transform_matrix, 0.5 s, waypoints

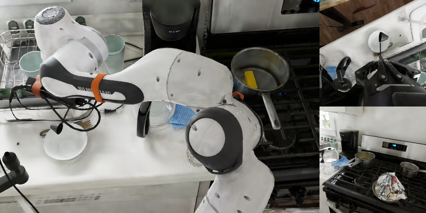R 490 353 190, -1 5 -100, 27 96 4, 2. Camera -202 42 1183, 58 4 -82, 7 -100 0
matrix: -0.964 0.266 -0.013 0.490 0.265 0.963 0.049 0.353 0.025 0.044 -0.999 0.190; gripper: 0.002

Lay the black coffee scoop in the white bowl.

matrix: -0.961 0.274 -0.029 0.486 0.273 0.961 0.047 0.359 0.040 0.037 -0.998 0.176; gripper: 0.000
